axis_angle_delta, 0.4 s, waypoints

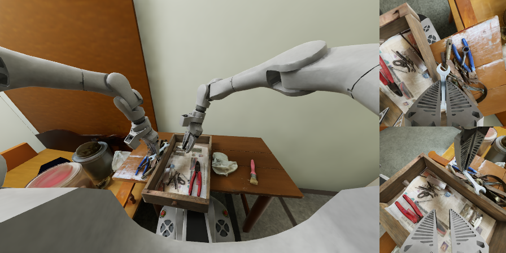R 251 51 136, -21 33 -92, 85 52 0, 35. L 238 226 124, 19 -10 -98, 49 87 0, 11. Base. Camera -239 22 582, 86 1 -51, 0 -100 -1

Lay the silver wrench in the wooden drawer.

right position: 0.0 0.0 0.0; gripper: 3.6
left position: -1.0 -5.4 -0.1; rotation: 0.02 -0.02 -1.00 15.4; gripper: 0.0
